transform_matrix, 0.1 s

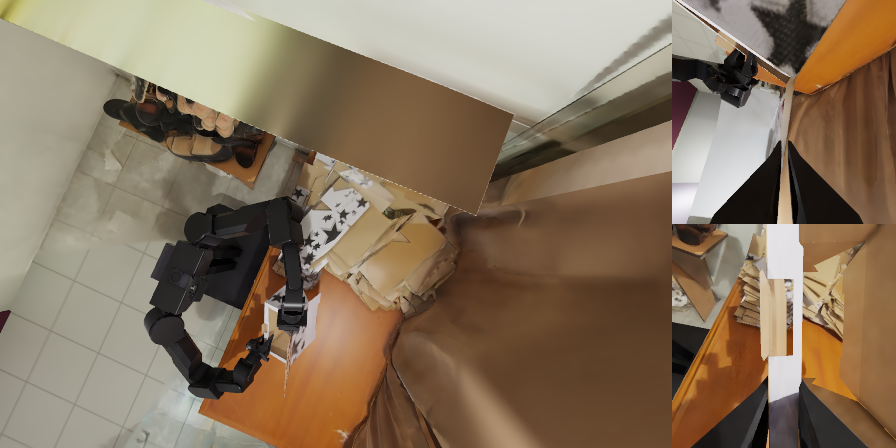R 389 -124 247, 17 80 -58, 94 5 34, 22. L 475 -7 474, 18 -75 -64, 93 33 -13, 7. Camera 500 344 1629, -3 7 -100, 92 39 0
right matrix: -0.297 0.940 0.170 0.389 0.600 0.045 0.799 -0.124 0.743 0.339 -0.577 0.247; gripper: 0.022
left matrix: -0.307 0.935 0.178 0.475 0.578 0.332 -0.746 -0.007 -0.756 -0.126 -0.642 0.474; gripper: 0.007

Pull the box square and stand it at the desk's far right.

right gripper: 0.007
left matrix: -0.574 0.808 0.135 0.499 0.462 0.455 -0.762 0.002 -0.677 -0.375 -0.634 0.461
